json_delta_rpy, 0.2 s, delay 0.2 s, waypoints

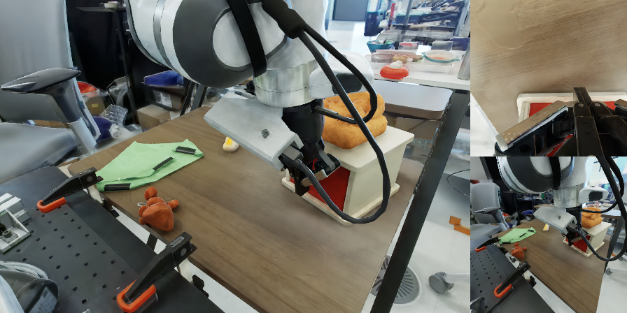R 556 -169 47, 20 -3 -98, 19 98 0, 0. Camera 233 -353 325, 60 62 -51, 69 -72 -5

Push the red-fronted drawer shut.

{"arm": {"position": {"x": -3.0, "y": 0.4, "z": 3.1}, "rotation": {"roll": -0.1, "pitch": 0.2, "yaw": 0.1}}}
